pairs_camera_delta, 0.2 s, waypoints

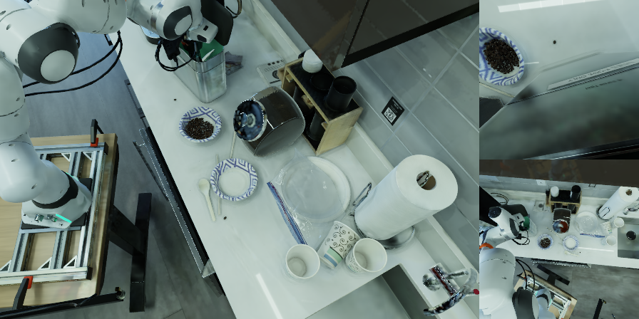R -160 -336 1194, -1 48 88, -36 -82 45, 22. Camera 988, 0 -46 -89

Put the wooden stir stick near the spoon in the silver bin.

position x=+2 y=-11 z=-4 rotation rx=+1.2 ry=+1.3 rz=-0.5 grip=+5
